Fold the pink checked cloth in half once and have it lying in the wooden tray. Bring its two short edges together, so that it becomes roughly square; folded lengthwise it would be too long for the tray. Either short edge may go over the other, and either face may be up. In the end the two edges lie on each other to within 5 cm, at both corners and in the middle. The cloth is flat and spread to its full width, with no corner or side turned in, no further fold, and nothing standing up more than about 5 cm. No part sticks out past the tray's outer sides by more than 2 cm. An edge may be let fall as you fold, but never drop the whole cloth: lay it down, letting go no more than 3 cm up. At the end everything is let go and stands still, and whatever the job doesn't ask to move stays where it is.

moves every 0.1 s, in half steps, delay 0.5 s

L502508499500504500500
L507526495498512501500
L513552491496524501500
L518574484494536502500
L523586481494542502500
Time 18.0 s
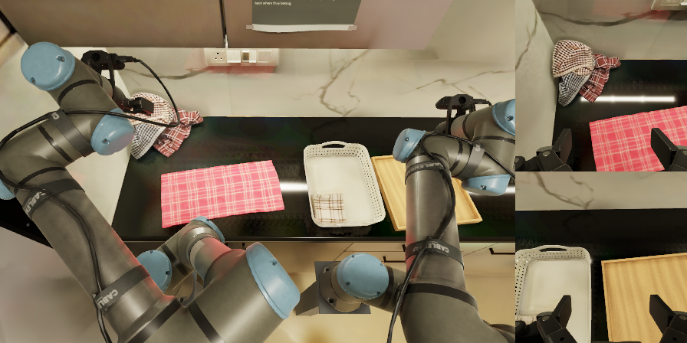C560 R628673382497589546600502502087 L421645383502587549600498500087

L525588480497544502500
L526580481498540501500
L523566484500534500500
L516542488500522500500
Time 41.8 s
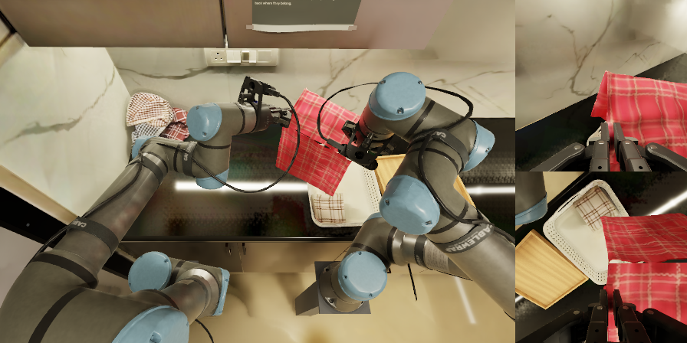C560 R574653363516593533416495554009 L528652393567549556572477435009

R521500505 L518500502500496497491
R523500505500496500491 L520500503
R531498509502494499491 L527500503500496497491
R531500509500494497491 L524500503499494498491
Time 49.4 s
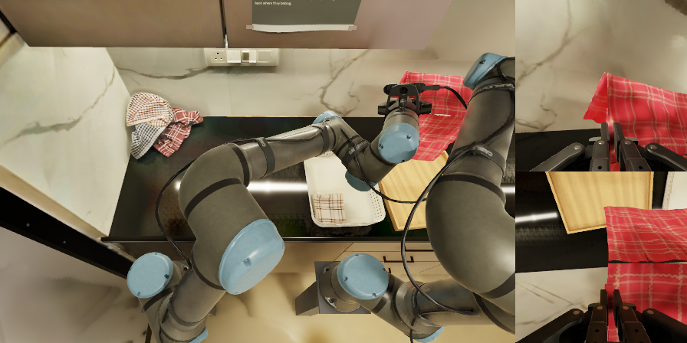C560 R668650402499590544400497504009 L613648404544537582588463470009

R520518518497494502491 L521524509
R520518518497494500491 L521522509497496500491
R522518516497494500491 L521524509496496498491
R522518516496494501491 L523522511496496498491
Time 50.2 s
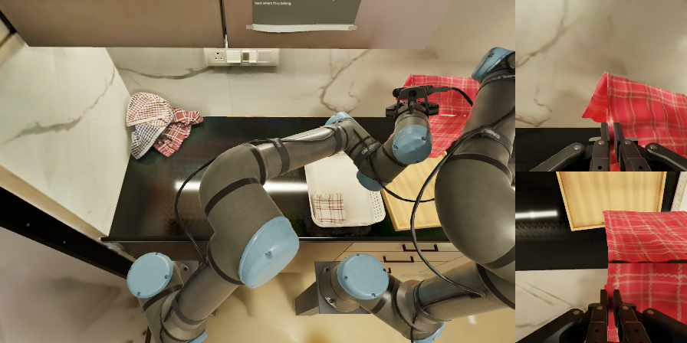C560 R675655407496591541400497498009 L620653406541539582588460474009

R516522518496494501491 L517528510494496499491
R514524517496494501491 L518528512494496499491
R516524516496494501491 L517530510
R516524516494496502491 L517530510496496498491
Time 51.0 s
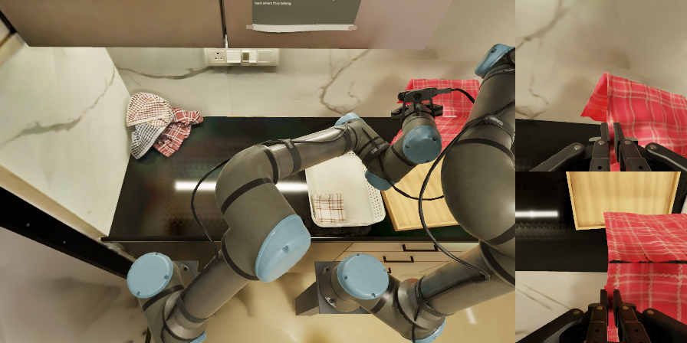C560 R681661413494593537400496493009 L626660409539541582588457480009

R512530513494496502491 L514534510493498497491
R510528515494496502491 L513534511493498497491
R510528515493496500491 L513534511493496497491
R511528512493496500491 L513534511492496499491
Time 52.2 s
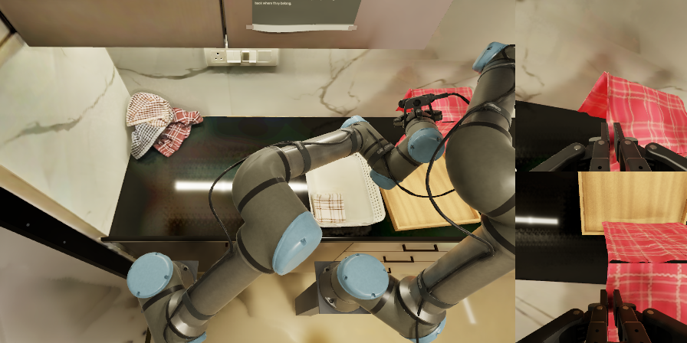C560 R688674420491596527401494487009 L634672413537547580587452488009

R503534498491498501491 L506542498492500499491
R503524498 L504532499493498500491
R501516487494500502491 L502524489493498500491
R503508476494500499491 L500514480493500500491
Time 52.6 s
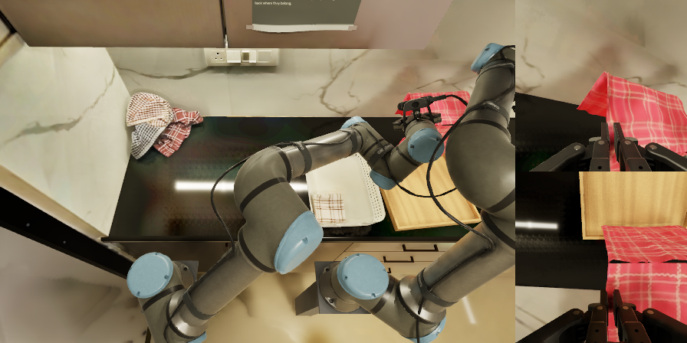C560 R690678419491597523401493487009 L635677412538550578586451490009

R501510467493500500491 L502514469493500500491
R502506464493500500491 L502508469492500499491
R502508464491500501491 L503508466492500499491
R501506467493500500491 L501508470493500500491
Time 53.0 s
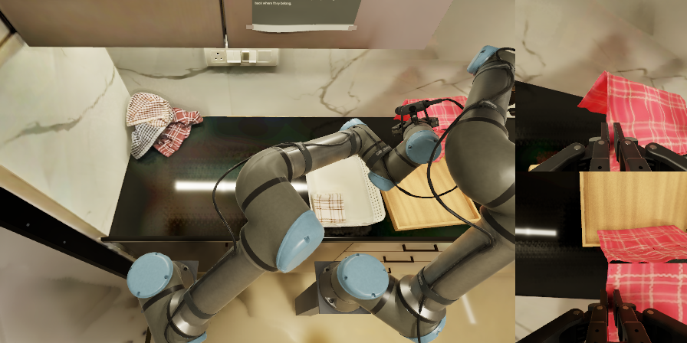C560 R690683419490598518401492487009 L636682411538553576586449492009

R501508470493500500491 L502508469494500502491
R501510470493500500491 L502512472494498502491
R502514469493498500491 L502514472493498500491
R501514467493498500491 L502516472493500500491
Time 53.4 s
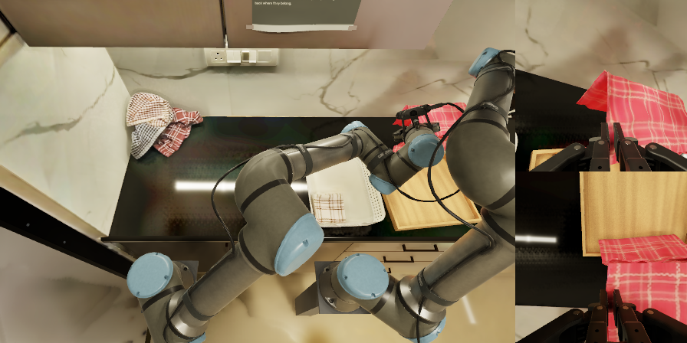C560 R691685414490598514401492487009 L637684406538557573586449495009

R501514467493500500491 L501516470493500500491
R501512470493500500491 L502514472494500502491
R502516472494500499491 L501516474494498502491
R501520474494500499491 L501520477492500503491
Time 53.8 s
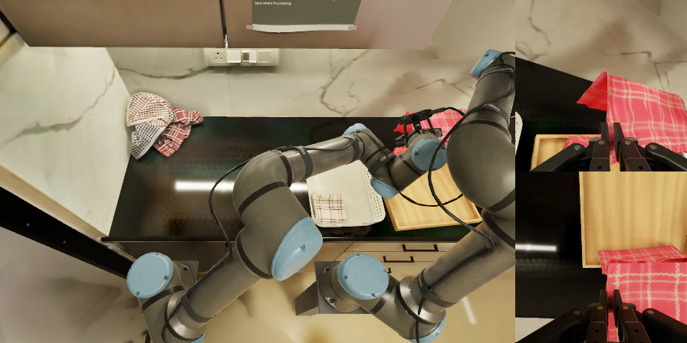C560 R692687408490599510401491487009 L637686401538560571586449497009

R501524474494500499491 L500522476492500503491
R500522476493500500491 L500524476492500503491
R500522476493500500491 L501524474494498502491
R500520476 L501524477494498502491
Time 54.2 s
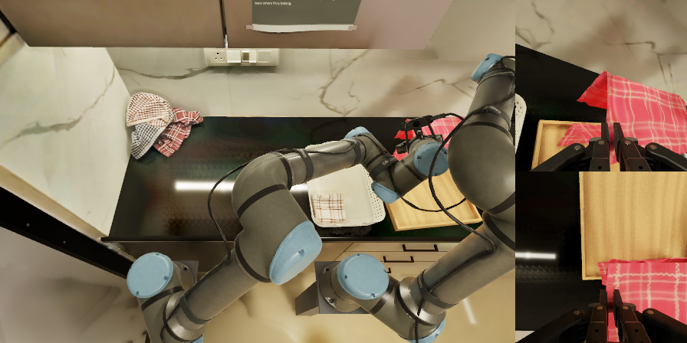C560 R692690403490599505401491487009 L638689396538563568586449500009

R501524477496500501491 L502526479495500503491
R500526480494500499491 L500530483495500506491
R500528480494500499491 L500534483495500506491
R500532480494500499491 L500538483492500506491
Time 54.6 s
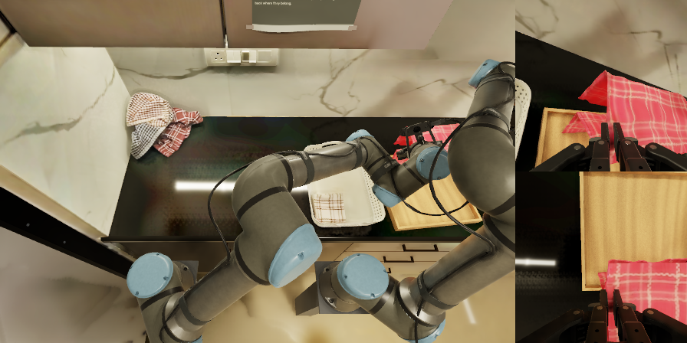C560 R693694399491600502401491487009 L638693391536566565587450502009

R499530481496500501491 L502536482493500505491
R502528482494500499491 L502536482492500506491
R500530483 L501536484495498506491
R500532486496500501491 L501536487493498507491
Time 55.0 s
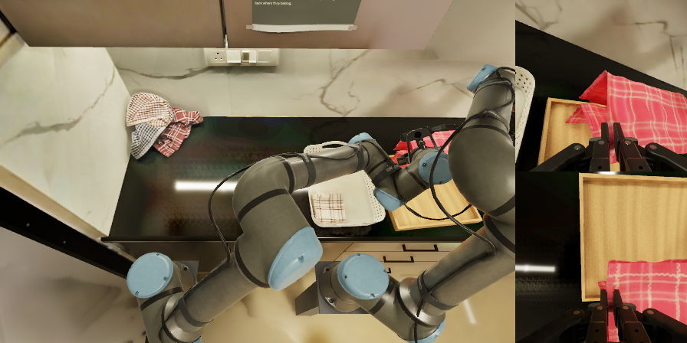C560 R693698395491600498401491488009 L639696388535569563588452504009

R500532486496500501491 L501538487496500508491
R500532486493500500491 L501538487496500508491
R500534486 L501538487496500508491
R500532486 L499538488493500507491
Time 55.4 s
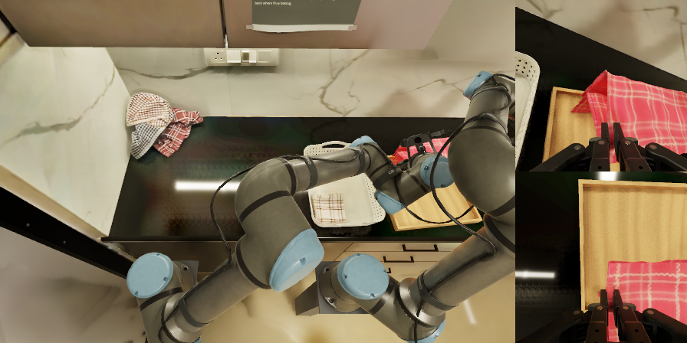C560 R694703392492600496401491488009 L639701384533573560589455506009

R499526481497500500491 L500530483493500507491
R500520473 L503526476494500509491
R501516470494500499491 L503520470496500508491
R502514469 L502520472497500510491
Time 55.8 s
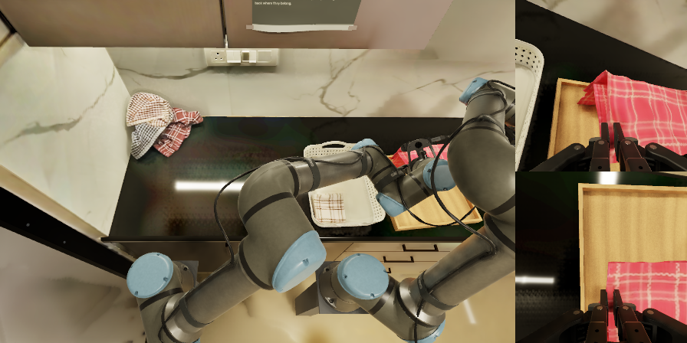C560 R694708389492599493401491488009 L639707382530576558591458508009

R502514469 L502522472496500508491
R501514470497500500491 L501520474495498511491
R502512472 L501522474496500508491
R502514472 L501522474497500510491
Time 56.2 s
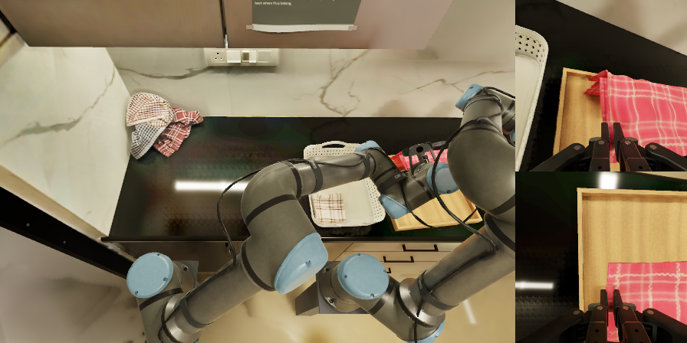C560 R694712385492599491401491488009 L640711378526579555592463509009

R503514470497500500491 L502524472497500510491
R501516470 L502524472495500511491
R502514472 L502524472495500511491
R501516470 L501524474495500511491
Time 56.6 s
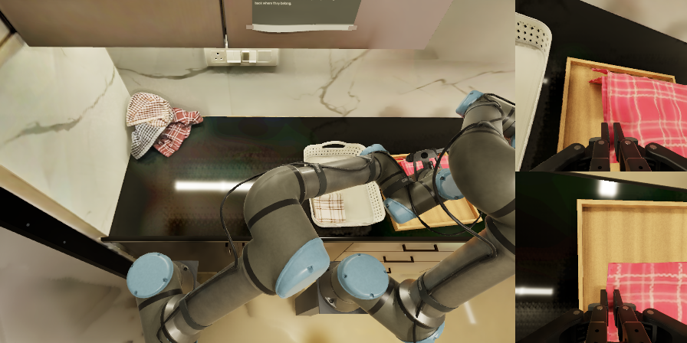C560 R695715380493599488401491489009 L640713373522582553594468510009

R501516474 L503524473497500510491
R501520474497500500491 L501526477498500511491
R501520474 L503528476498500511491
R501522474 L501530477498500511491
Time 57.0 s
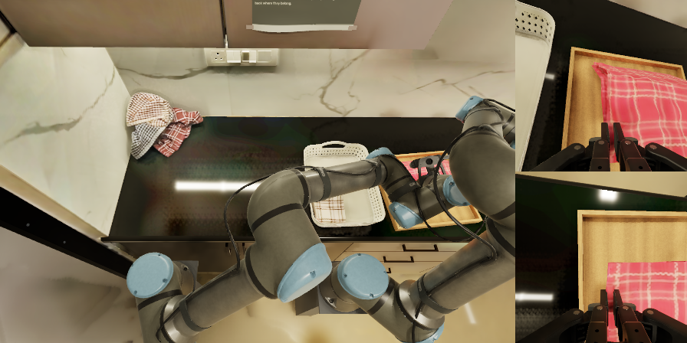C560 R695718375493599487401492489009 L641716368518584551596473511009

R501524474 L500530476497500510491
R501522477 L499528478498500511491
R502524479 L502530482498500511491
R502526482 L501534484498500511491
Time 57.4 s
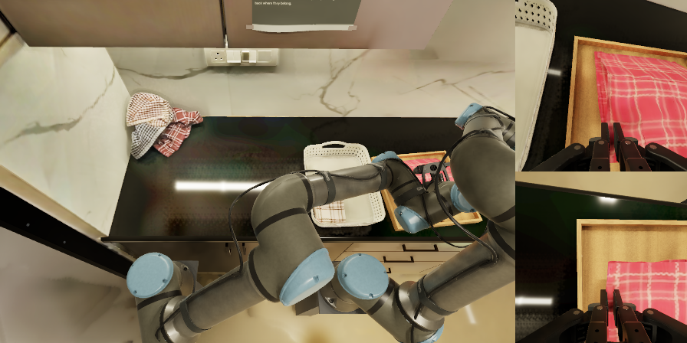C560 R696721370493599486401492489009 L641719363513586550597479511009

R500530483 L500536486498500511491
R500530483499500498491 L500534486498500511491
R500528486 L498532487500500510491
R501524487 L499530488499500508491
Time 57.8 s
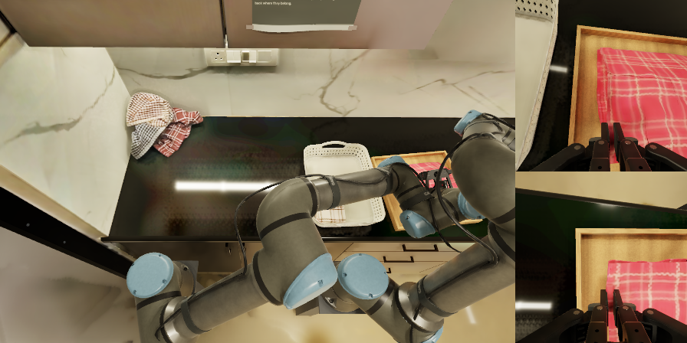C560 R696725366493599486401492489009 L642723359508587549598485511009

R500520490 L499528491499500508491
R501520492 L498526494499500508491
R500520493 L498526494500500507491
R499518496502500499491 L498524497500500507491
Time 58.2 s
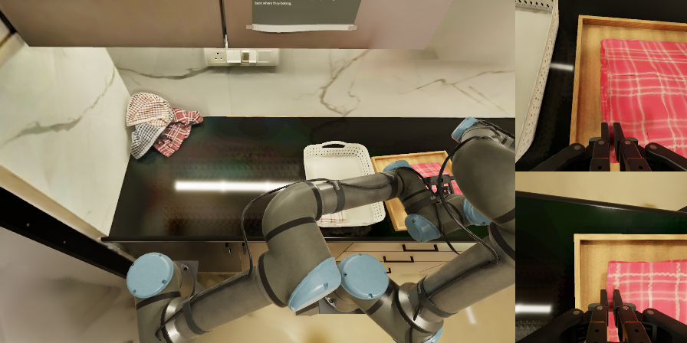C560 R697730363494599486401492489009 L642728356503588548599491511009

R499516496 L498524497500500507491
R499516496 L496522498
R499514496 L498520497
R500512497 L496520498499500506491
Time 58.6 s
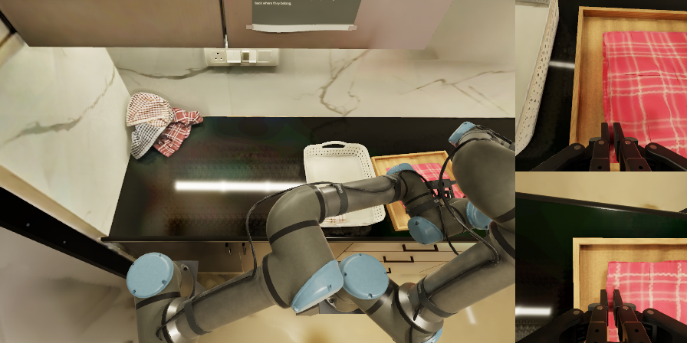C560 R697733362494599485401493489009 L642732354499588547599495511009

R499510498 L497520500
R499510498 L497516500
R499510498 L497516500
R500510497 L497514500501500504491
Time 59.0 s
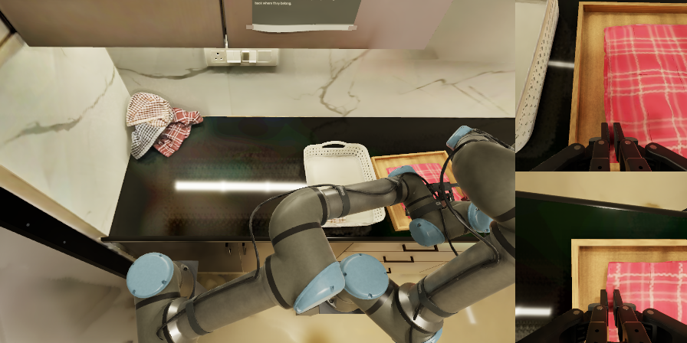C560 R697736361495599486401493489009 L643734354497588547599498511009

R500508497 L497516500
R499508498 L497514500
R499506498 L497514500
R499508498503500500491 L497514500501500504491
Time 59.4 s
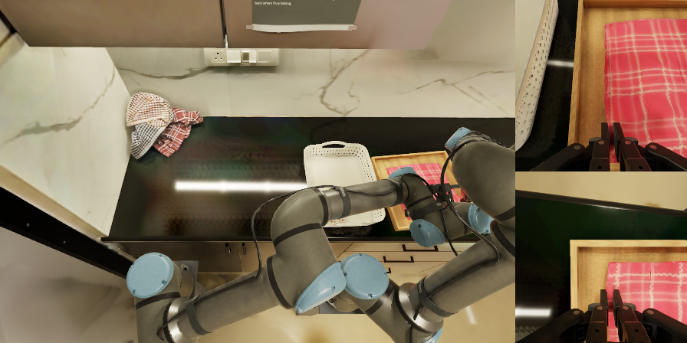C560 R697738360495599486401493489009 L643736353495588547599500511009

R499506498 L497514500
R499508498 L497514500
R499506498 L496514498500500503491
R499508498 L496514498
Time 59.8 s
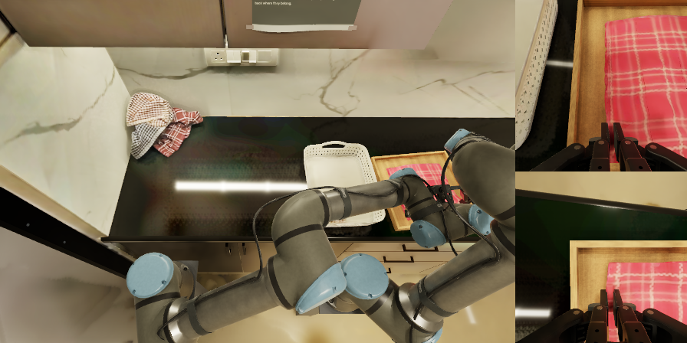C560 R697739360495599486401493489009 L643737353494588547599501511009

R499508498 L496514498499500506491
R499508498 L496514501
R500506497 L496516501
R499504498 L496512501
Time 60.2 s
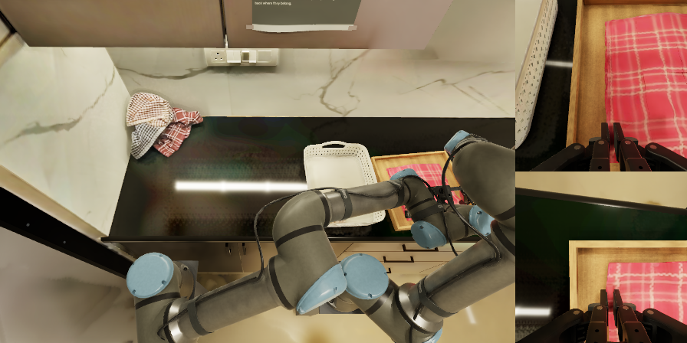C560 R697740360495599487401493488009 L643738353493588547599502511009

L496510501
L496510501
L496510501
L496510501
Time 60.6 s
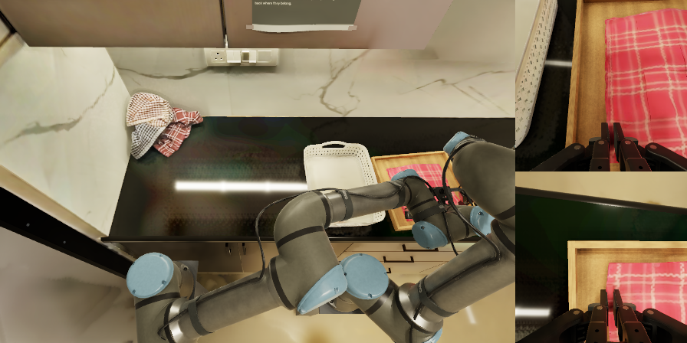C560 R697741360495599487401493488009 L643739353492588547599503511009

L496506501
L497506500
L497506500
L498506501
L498504501
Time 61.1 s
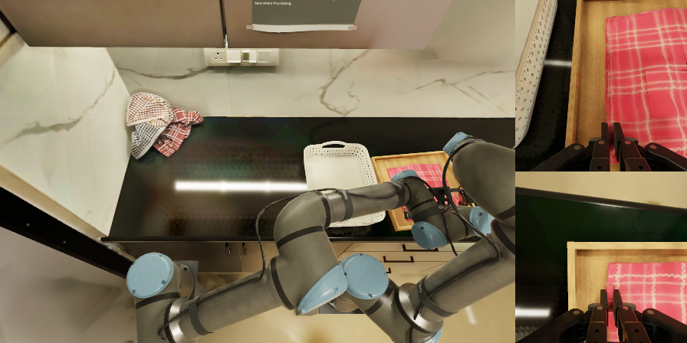C560 R697741360495599487401493488009 L643740353492588547599503511009

L498504501
L498504501
L498504501
L498504501
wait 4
R500500500500500500523 L498502501500500500523
R500500500500500500523 L498502501500500500523
R500500500500500500523 L498502501500500500523
R500500500500500500515 L500498500500500500511
hold
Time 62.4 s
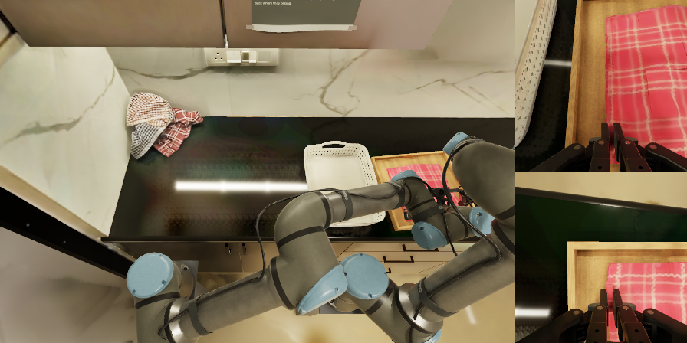C560 R697741360495599487401493488009 L643740353491588547599504511009

hold
hold
hold
hold
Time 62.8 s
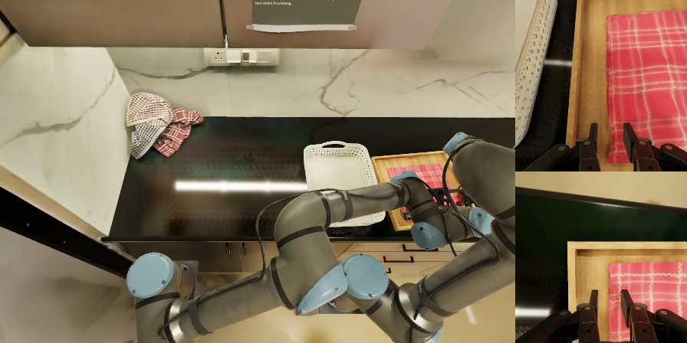C560 R697741360495599487401493488031 L642741353491588547599504511032

hold
hold
hold
R500488500500500500506 L501488502500500500506
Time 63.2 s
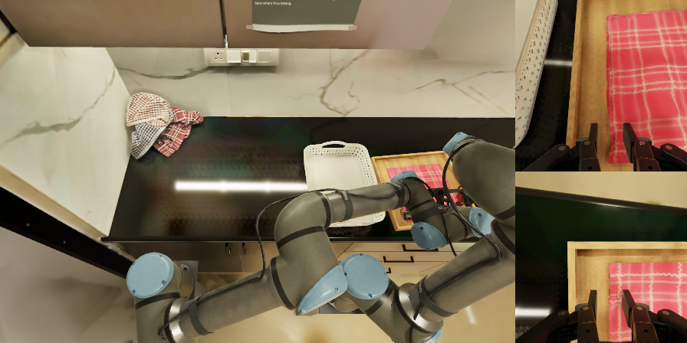C560 R697741360495599487401493488032 L642741353491588547599504511032

R500476500500500500506 L501476502500500500506
R500466500500500500506 L500466500500500500506
R501464502 L498464501
R501468502 L498468501
R501468502500500500522 L500470500500500500522
R500468500500500500522 L500470500500500500522
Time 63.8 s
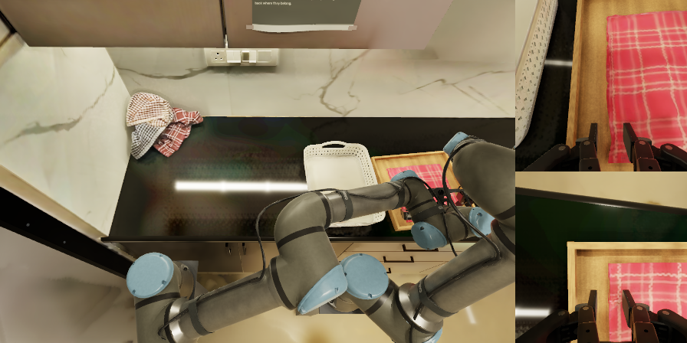C560 R697741360495599487401493488035 L642740353491588547599504511035

R500464500500500500522 L500466500500500500520
R500464500500500500510 L500464500500500500506
R501464502 L500464500
R501464502 L500466500
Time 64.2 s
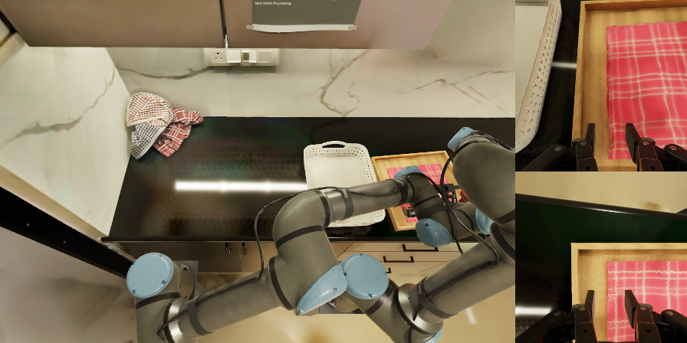C560 R697735360494599487401493489038 L642734353491588547599504511038

R501464502 L500466500
R500472500 L500474500
R500484500 L500484500
R500494500 L500496500
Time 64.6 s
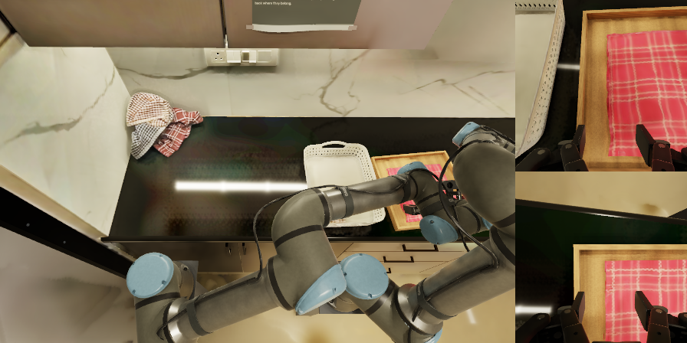C560 R697729360494599487401493489060 L642728353491588547599504511060

hold
hold
hold
hold
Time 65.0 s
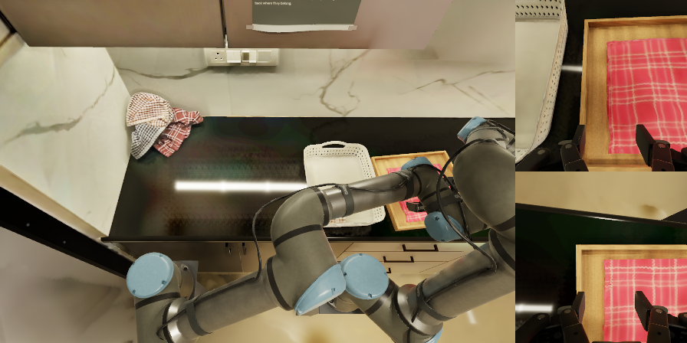C560 R697724360494599487401493489060 L642723353491588547599504511060

hold
hold
hold
hold
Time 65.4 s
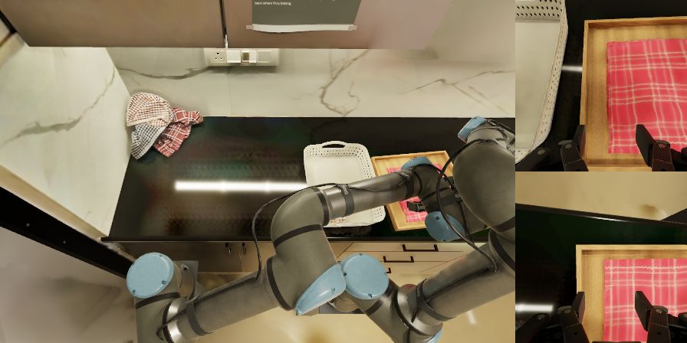C560 R697724360494599487401493489060 L642723353491588547599504511060

hold
hold
hold
hold
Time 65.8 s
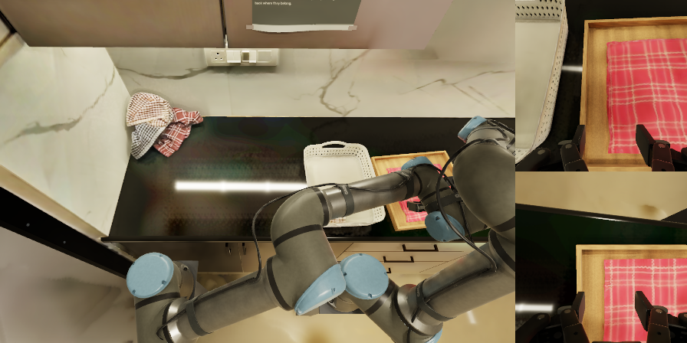C560 R697724360494599487401493489060 L642723353491588547599504511060

hold
hold
hold
hold
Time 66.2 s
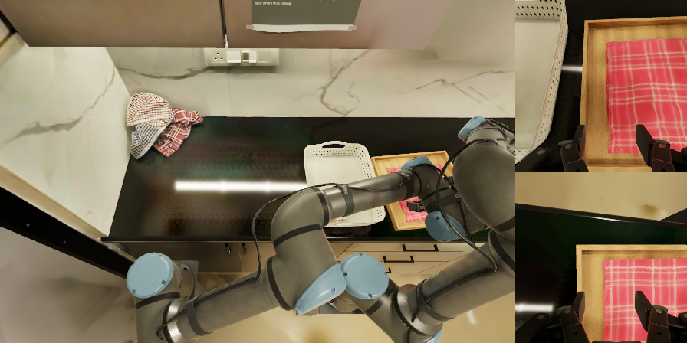C560 R697724360494599487401493489060 L642723353491588547599504511060

done
